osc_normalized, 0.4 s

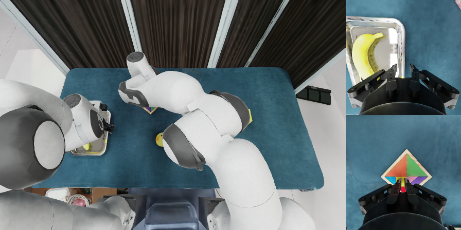R 586 160 28, 0 0 -100, -99 -12 0, 10. L 374 355 36, 0 0 -100, 7 -100 0, 38. Camera 104 -11 869, 41 2 -91, 4 -100 -1

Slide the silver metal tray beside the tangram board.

[0.000, 0.000, 0.000, 0.000, 0.000, 0.000, 0.75, -0.004, -0.001, 0.004, -0.009, 0.000, 0.002, 0.39]
